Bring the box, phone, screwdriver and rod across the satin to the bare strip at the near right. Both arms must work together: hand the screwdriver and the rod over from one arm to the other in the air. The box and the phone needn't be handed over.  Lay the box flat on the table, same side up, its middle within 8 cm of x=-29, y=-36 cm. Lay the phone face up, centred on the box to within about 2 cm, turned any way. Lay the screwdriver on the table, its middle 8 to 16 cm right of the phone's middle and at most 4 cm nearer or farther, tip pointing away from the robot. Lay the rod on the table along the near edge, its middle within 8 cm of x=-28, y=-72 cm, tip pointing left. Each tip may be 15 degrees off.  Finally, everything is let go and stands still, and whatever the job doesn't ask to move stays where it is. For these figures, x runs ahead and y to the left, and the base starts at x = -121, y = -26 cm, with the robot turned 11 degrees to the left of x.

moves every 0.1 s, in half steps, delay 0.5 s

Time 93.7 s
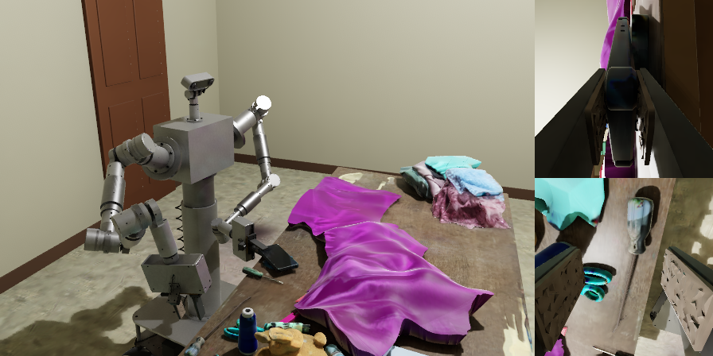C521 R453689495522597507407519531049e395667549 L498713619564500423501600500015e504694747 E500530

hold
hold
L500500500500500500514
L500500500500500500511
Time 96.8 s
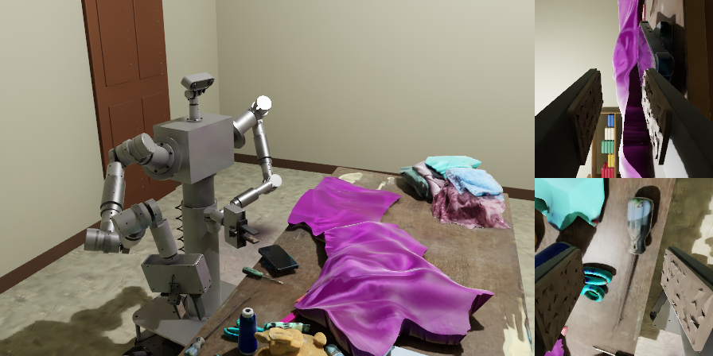C521 R453689495522597507407519531049e395667549 L490705629564499423501600500025e506696750 E500530

done
